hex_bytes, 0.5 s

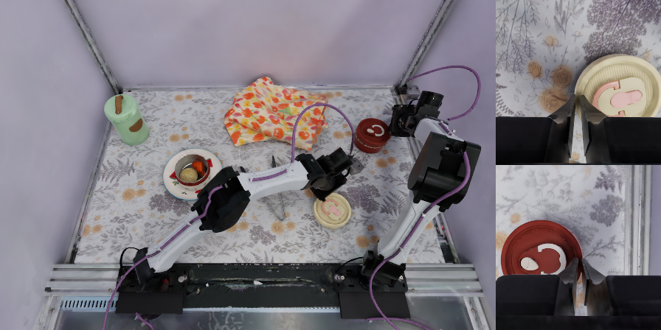R 482 857 663, -1 68 73, 100 2 0, 7. L 230 902 438, 46 85 24, 48 -1 -88, 8. Camera 937, -1 86 52, 100 2 0

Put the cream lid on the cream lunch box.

800800800800800800FFF8877A55D78827D771CFFF
